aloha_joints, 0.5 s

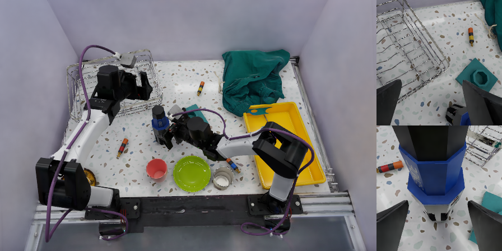R joints 55 103 47 41 2 0, 286 101 116, 58 77 -26, 80 -60 0, 86. L joints -10 78 62 -9 11 -3, 408 195 232, 83 -34 -44, -32 -94 13, 86. Camera -178 23 961, 49 -1 -87, -3 -100 0
[-0.179, 1.364, 1.074, -0.164, 0.192, -0.056, 1.00, 0.964, 1.795, 0.825, 0.713, 0.040, -0.004, 1.00]

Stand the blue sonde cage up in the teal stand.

[-0.179, 1.364, 1.074, -0.164, 0.192, -0.056, 1.00, 0.969, 1.871, 0.940, 0.653, 0.045, -0.006, 1.00]
